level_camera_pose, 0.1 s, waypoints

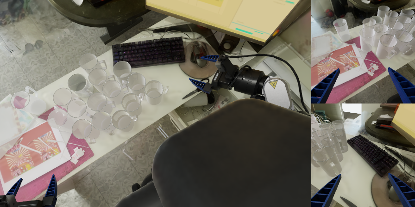R 173 715 331, -77 44 45, 49 -4 87, 102. L -388 668 -87, -8 58 81, 99 -1 11, 102. Camera 889, 0 97 25, 100 0 0
R543679333423544545549496587102 L403667228492558581599499511102

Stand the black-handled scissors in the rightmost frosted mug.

R543688331424557530533495594102
